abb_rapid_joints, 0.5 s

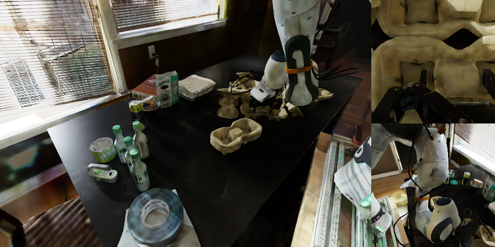R joints -1 48 -43 -140 -43 203 -97, 373 -349 33, 15 -37 -92, -92 -39 1, 74. Camera 199 506 540, 50 -64 -58, -80 -59 -4
MoveAbsJ [-0.5,47.6,-43.3,-139.5,-42.9,203.3,-96.5], vmax, fine, tool0;
g_MoveTo 74.0;

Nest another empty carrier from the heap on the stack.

MoveAbsJ [-2.7,50.4,-41.7,-137.9,-40.6,205.2,-98.3], vmax, fine, tool0;
g_MoveTo 33.7;
